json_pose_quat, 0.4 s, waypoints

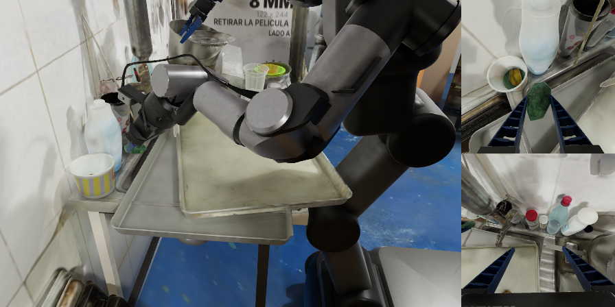R 497 -324 463, 59 16 -79, 26 -97 -1, 100. L 533 92 280, 61 -29 -74, -42 -91 1, 43. Camera 190 879 748, 11 -85 -51, -99 -12 0
{"right": {"position": [0.497, -0.324, 0.463], "rotation": [0.045, -0.938, -0.122, -0.322], "gripper": 0.100}, "left": {"position": [0.533, 0.092, 0.280], "rotation": [0.084, 0.910, -0.200, 0.353], "gripper": 0.043}}

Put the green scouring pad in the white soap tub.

{"right": {"position": [0.497, -0.323, 0.463], "gripper": 0.101}, "left": {"position": [0.609, 0.141, 0.285], "rotation": [0.047, 0.927, -0.120, 0.353], "gripper": 0.027}}
